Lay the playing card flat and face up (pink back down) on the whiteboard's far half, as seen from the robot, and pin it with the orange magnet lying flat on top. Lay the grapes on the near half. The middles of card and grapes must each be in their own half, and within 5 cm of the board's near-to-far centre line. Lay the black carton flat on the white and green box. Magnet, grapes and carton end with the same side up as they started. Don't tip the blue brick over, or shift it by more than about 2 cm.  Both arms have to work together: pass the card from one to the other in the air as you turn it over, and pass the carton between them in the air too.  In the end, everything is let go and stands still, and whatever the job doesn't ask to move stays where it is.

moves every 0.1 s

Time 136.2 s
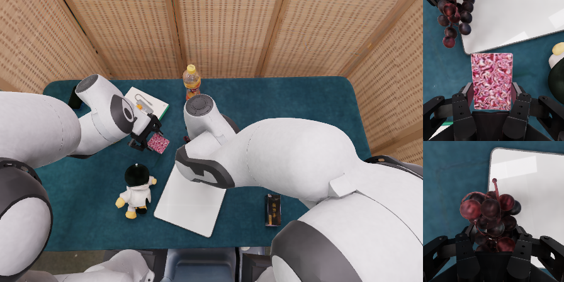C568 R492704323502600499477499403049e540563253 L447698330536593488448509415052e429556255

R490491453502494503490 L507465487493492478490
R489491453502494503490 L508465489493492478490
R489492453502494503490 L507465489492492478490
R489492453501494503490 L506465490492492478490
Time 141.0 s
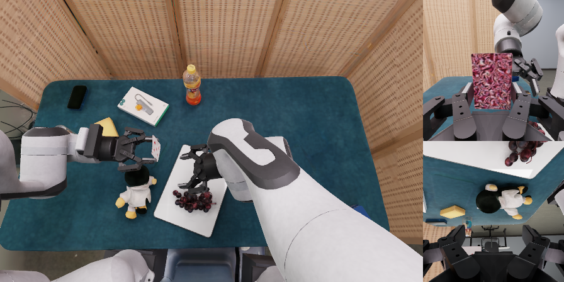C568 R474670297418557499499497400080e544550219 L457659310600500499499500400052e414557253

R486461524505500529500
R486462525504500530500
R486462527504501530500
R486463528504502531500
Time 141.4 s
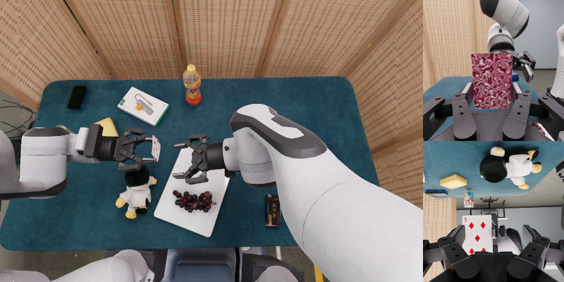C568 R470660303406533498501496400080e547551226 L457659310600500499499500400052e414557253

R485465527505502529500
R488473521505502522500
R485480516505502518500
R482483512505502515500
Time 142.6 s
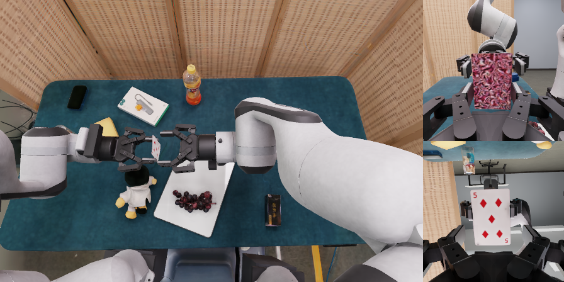C568 R460653309400505499501496400080e551555242 L457659310600500499499500400052e414557253

R486490502504503506500
R489490502505502506500
R492489503505502505500
R494489503505502505500
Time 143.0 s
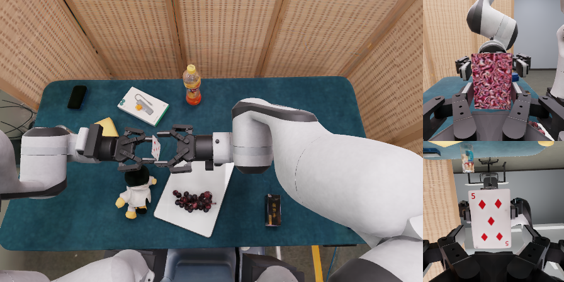C568 R458653309400504498501496400080e550556243 L457659310600500499499500400052e414557253

R495489503505503504500
R496489502505503504500
R496489501505503504500
R497491500504502503500
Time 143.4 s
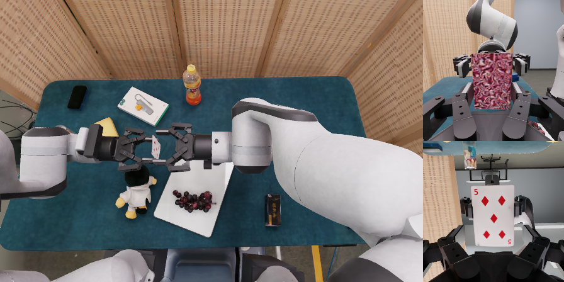C568 R457652310400502500500498400080e550556243 L457659310600500499499500400052e414557253

R499494499502501502500
R501497499
R502498499
R503499499
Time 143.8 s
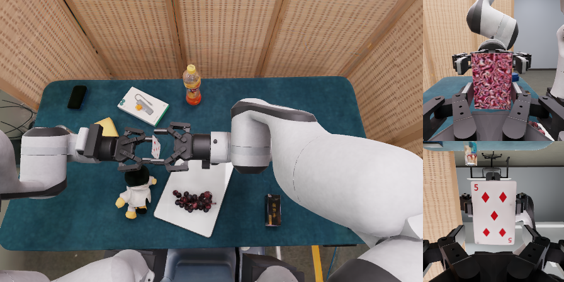C568 R456651310400500501499500400080e550556243 L457659310600500499499500400052e414557253

R503500498
R503500498
R502500498
R501499498
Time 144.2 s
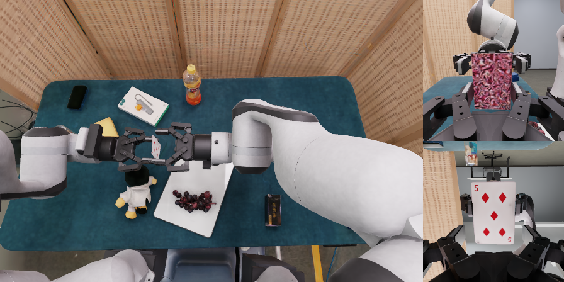C568 R456651310400500501499499400080e551556243 L457659310600500499499500400052e414557253

hold
hold
hold
hold
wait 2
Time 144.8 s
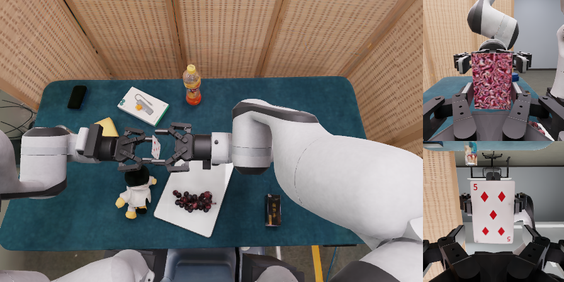C568 R456651310400500501499500400080e550556243 L457659310600500499499500400052e414557253

hold
hold
hold
hold
hold
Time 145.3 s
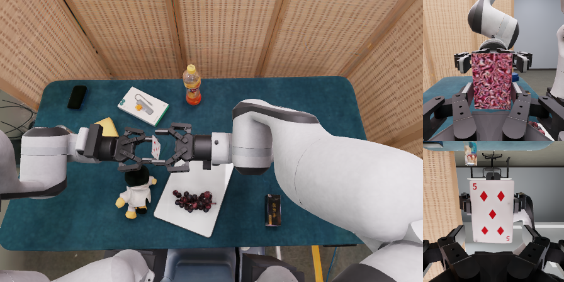C568 R457650309400500501499500400080e550556242 L457659310600500499499500400052e414557253

R500501501500500500466
R500501501500500500466
R500501501500500500467 L500501499
R500501501500500500481
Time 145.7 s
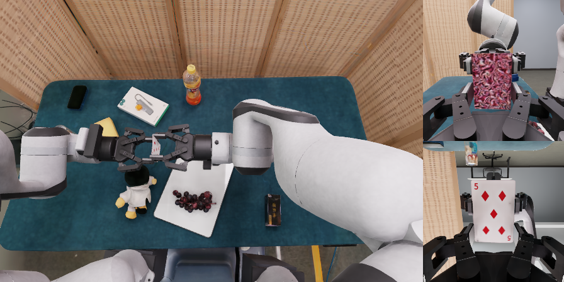C568 R457650309400500501499500400052e550556242 L457659309600500498498500400052e414557253

R499501500500500500494
R499502500500500500494
R499502500500500500460 L500501500500499500520
R499502500500500500460 L500501500500499500520
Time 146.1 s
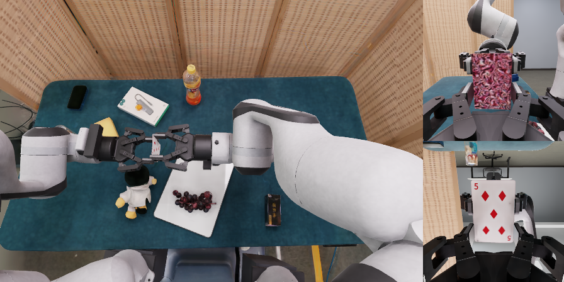C568 R457650309400500501499500400052e550556242 L457659309600500498498500400055e414557253

R499502500500500500460 L500502500500499500520
R499502500 L500502500500499500514
R501507500500500496490 L494502501
R503511500500500492490 L487502502
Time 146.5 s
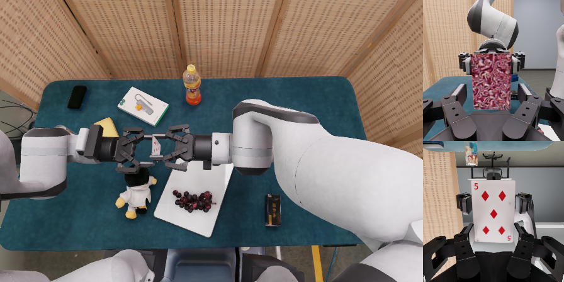C568 R457651310400501502498500400052e550556242 L457659309600500499499500400072e414557253

R507520499500500484490 L478506510500499505474
R509524497499499478490 L470510517500500510474
R512526493499498473490 L470515528501501518476
R513525492499497470490 L473518536501501523490
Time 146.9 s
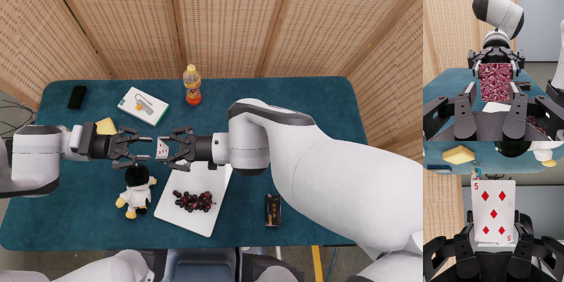C568 R459660311402520503497499400052e549555239 L450663313599510501501500400046e414557252

R515524491499497469490 L478518540501502526500
R516524491500497469490 L482518540501502527500
R517525492500498470490 L486517540501503527500
R517527493500498470490 L487518540501503527500
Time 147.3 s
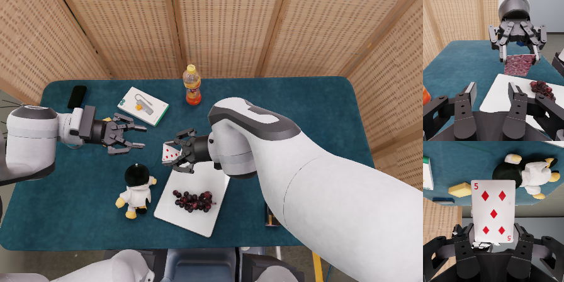C568 R464668309412548502498500400052e546553233 L444669324593536501501500400046e416556251

R517528493499498470490 L486518540500502527500
R517527494499498470490 L485519540500502527500
R516526496500499471490 L484519540500502527500
R516525498500499471490 L484519541501502527500
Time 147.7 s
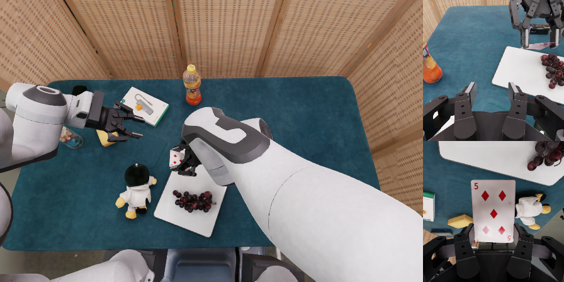C568 R468676308428569500499499400052e544552231 L440675334582558500500500400046e419556252

R516526498500499471490 L484520542501501527500
R515528498500499471490 L485521542501501527500
R514530499500500472490 L485523543500501526500
R513532500500500472490 L485525544500501526500
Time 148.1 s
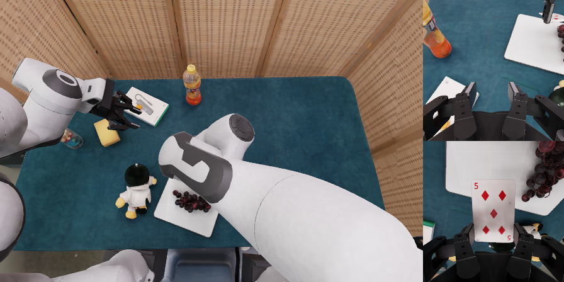C568 R474685306455590499499499400052e542553231 L434679345559581501500501400046e422556254

R512533501500500473490 L484527546499501525500
R513534503500500474490 L484529547499501525500
R512534505501500476490 L484530548500501525500
R510534506501500477490 L483530548500500526500
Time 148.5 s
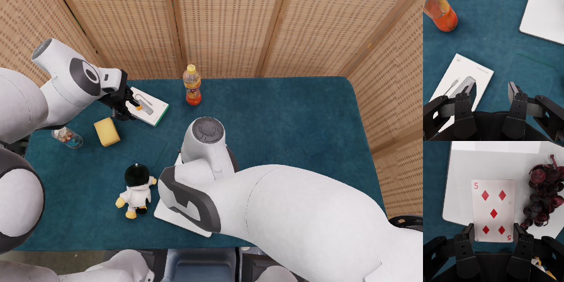C568 R479692304480598499499499400052e541554235 L429684355539592500499501400046e424559259

R505535507501499482490 L482530548500500526500
R502536508500499486490 L482530548500500526500
R499533509499499490490 L484535543500500522500
R499528511499499494490 L487538537500500518500
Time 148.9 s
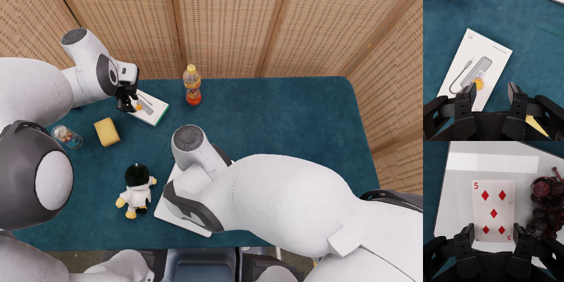C568 R482702303496600500499500400052e537557242 L425690365514599500499500400046e428563267

R498523511500499496490 L488539530500500515500
R498516512501499497490 L490533523500500511500
R497513511502500498490 L492528518500500507500
R496512510 L494524514500500505500
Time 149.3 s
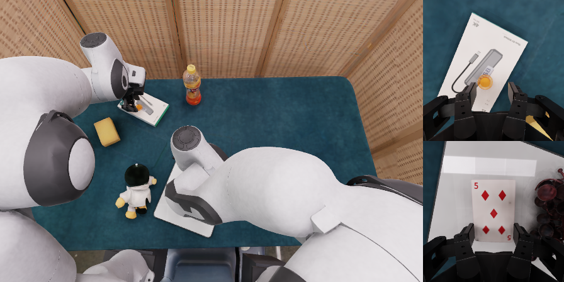C568 R483707304499600498498498400052e535560246 L423700371503600500499500400046e431569274

R495512510 L494521512500500504500
R495511510 L495518510500500503500
R495512510 L496514510500500503500
R495513511 L496510509
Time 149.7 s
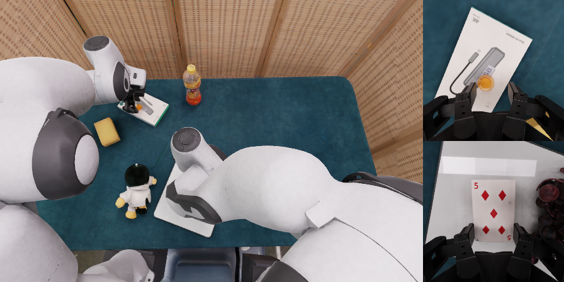C568 R483709303499600498498498400052e535561247 L422703371502600500499500400046e431571276

R495512511 L497508509
R494513511 L497507509
R494513510 L497508509
R494512510 L498508508
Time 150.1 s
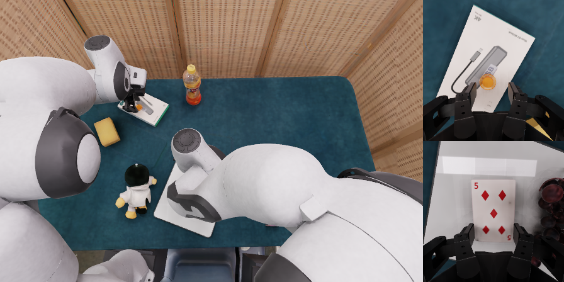C568 R483711304499600498498498400052e534562249 L422704372501600500499500400046e431572277

R495511510 L498507506
R495509510 L499504503
R495507511
R495506511
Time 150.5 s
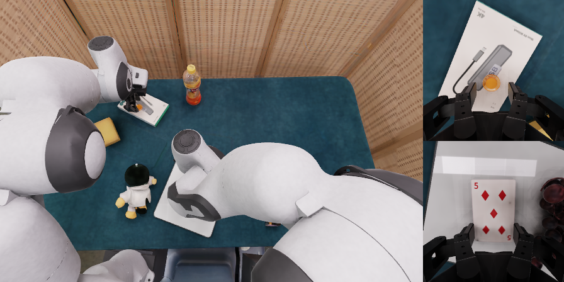C568 R482712304499600498498498400052e533563250 L421706374500600500499500400046e432574279

R495506511 L500497499
R495505508 L500497498
R497505505 L500497498
R498503503 L500498498
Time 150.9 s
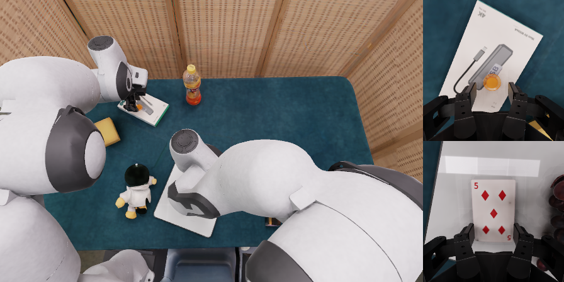C568 R481714306500600500499500400052e533564252 L421706374500600500499500400046e432574279

L500498497
L500498497
R501498499 L500498497
R501498499 L500498497
R501498499 L500498497
R501498499 L500498497
R501498499 L500498497
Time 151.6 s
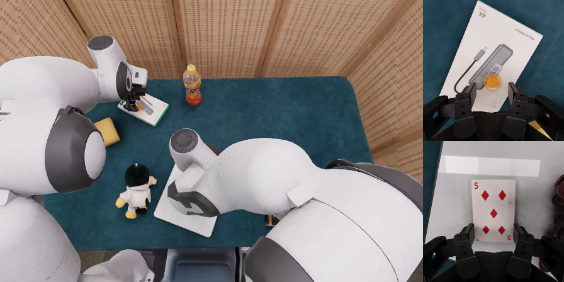C568 R481714306500600500499500400052e532565252 L421705374500600500499500400046e432574279

R501498499 L500499497
R501498499 L500499497
R501498499 L500500497
R501498499 L500500498
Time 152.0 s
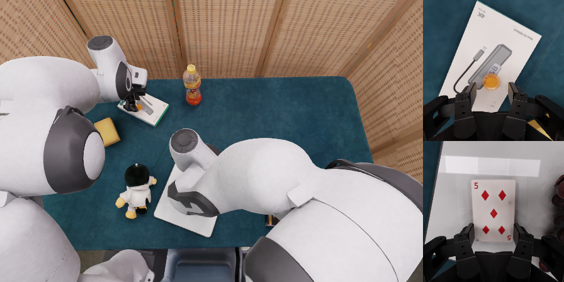C568 R481714306500600500499500400052e532565252 L421705374500600500499500400046e432573279

R501498499
R501498499
R501498499
R501498499
R501499499
R501501498
R501502498500500499514
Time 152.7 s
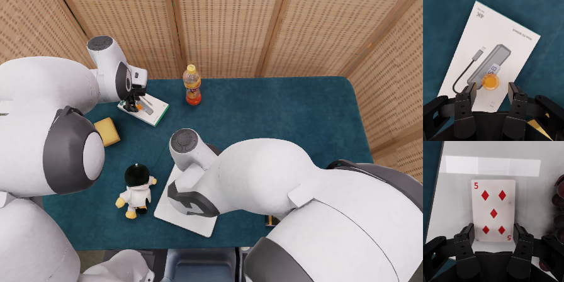C568 R481714306500600500499500400052e532565252 L421705373500600500499500400046e432573278

R501502498500500499514
R501502498500499499514
R501502499499499500510
R502490499
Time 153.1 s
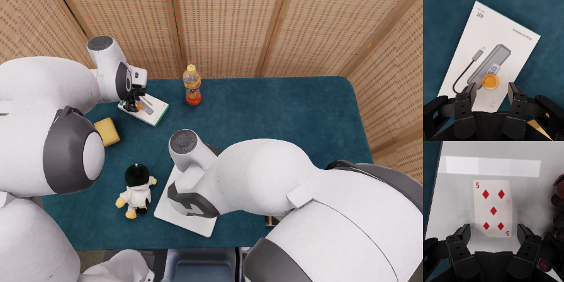C568 R481714306500600501499501400066e532565252 L421705373500600500499500400046e432573278

R502478500
R508465497499496500510
R513455494497493501510
R517453491496492502510
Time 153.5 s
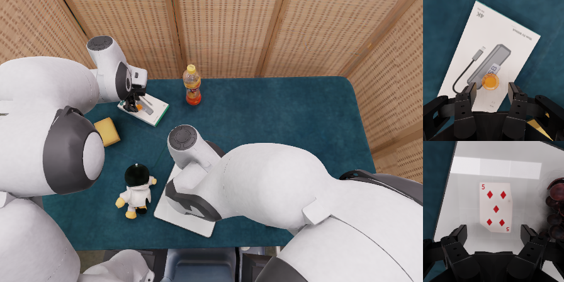C568 R481708307500600501502501400075e534561248 L421705373500600500499500400046e432573278

R528463487495486504500
R538475483494481506500
R545487479493476507500
R548494478492475507500
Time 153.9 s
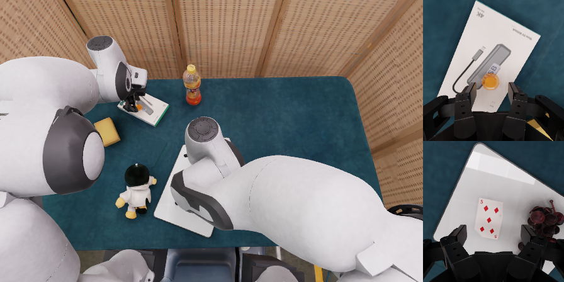C568 R493698304497600496522497403076e541555238 L421705373500600500499500400046e432573278

R547496478492474507500
R544495479493474508500
R541494480493474509500
R540493480493474509500
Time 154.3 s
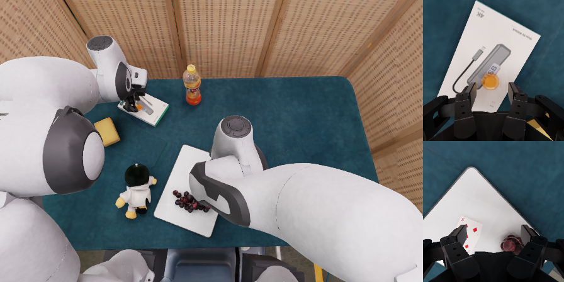C568 R506698300494599488545492411076e545553233 L421705373500600500499500400046e432573278

R540492480493474509500
R540492481494474509500
R541492482494474509500
R541492482494474510500
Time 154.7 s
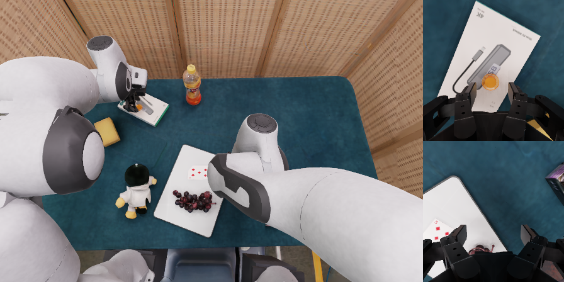C568 R520697295493598480568490427076e548551229 L421705373500600500499500400046e432573278

R540492483493475510500 L501504501
R540492483493474510500 L501508501
R541493484494474509500 L501510502
R542493484494473509500 L501513502
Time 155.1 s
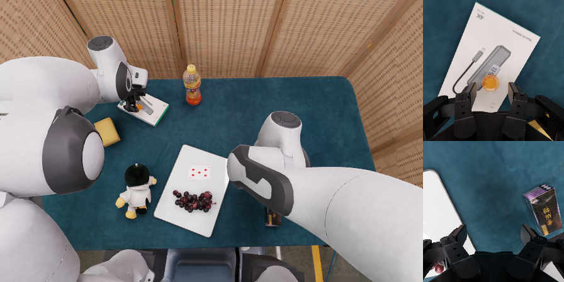C568 R535696290492595470586492450076e551551227 L422705373500600500499500400046e432573279

R544494484494473508500 L500515503
R542494485494474508500 L500516503
R531494489496480506500 L500514504
R526496492497483506500 L500513505
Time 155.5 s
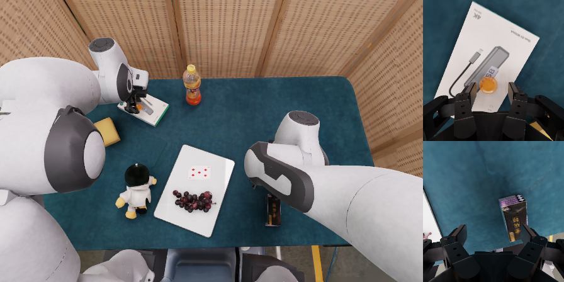C568 R547695285494593463596495471076e553550227 L422707372500600499499499400046e432574279

R522497493497484505500 L500511506
R520498493497485505500 L499511507
R519499494497487505500 L499511507
R514499496498490504500 L499511507
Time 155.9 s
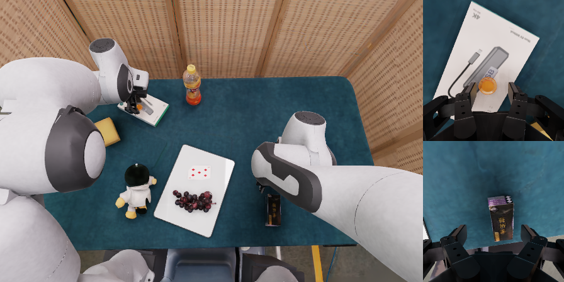C568 R553695284496592460599497484076e554550227 L422707372500600499499499400046e432574279

R510502498498493504500 L499511507
R506505498498494503500 L500510508
R505508498498495503500 L500510508
R505511499498495503500 L500510507
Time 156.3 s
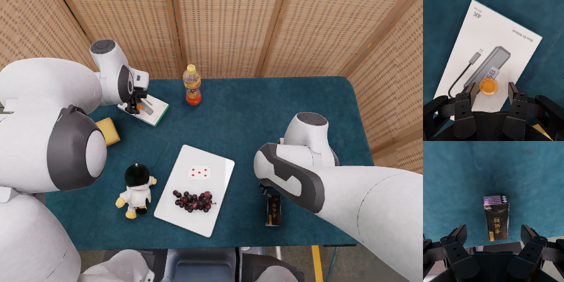C568 R555695283497591460599497487076e554550227 L422708373500600499499499400046e432575280

R505513500498496503500 L500508506
R505514501498496503500 L500504504
R504513503499497503500 L501501503
R502511504499497503500 L501498501
